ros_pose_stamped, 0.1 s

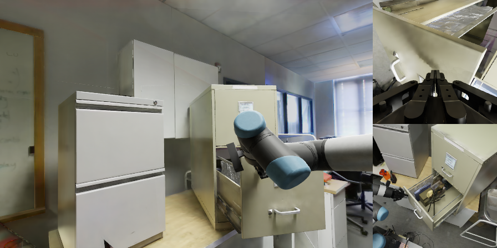R 349 -88 386, 37 -74 -57, 57 -30 76, 1. Camera -27 518 539, 80 -59 3, -59 -80 -2
pose: {position: {x: 0.3491, y: -0.0884, z: 0.3861}, orientation: {x: 0.807, y: 0.366, z: 0.016, w: 0.464}}
gripper: {position: 0.0013}

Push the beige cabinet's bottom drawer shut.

pose: {position: {x: 0.3722, y: -0.0994, z: 0.3861}, orientation: {x: 0.807, y: 0.367, z: 0.017, w: 0.462}}
gripper: {position: 0.0004}
